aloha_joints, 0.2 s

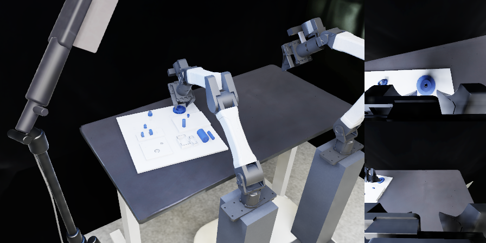R joints 0 72 73 -41 -1 -1, 339 -251 235, 77 0 -64, 1 -100 0, 74. L joints -8 140 122 -36 3 3, 576 164 43, 58 -13 -80, -21 -98 1, 53. Camera -520 848 886, 69 -43 -58, -53 -85 0
[-0.137, 2.438, 2.130, -0.625, 0.045, 0.053, 0.72, -0.005, 1.251, 1.266, -0.713, -0.009, -0.012, 1.00]

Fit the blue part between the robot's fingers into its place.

[-0.140, 2.450, 2.176, -0.641, 0.033, 0.039, 0.72, -0.005, 1.251, 1.266, -0.713, -0.009, -0.012, 1.00]
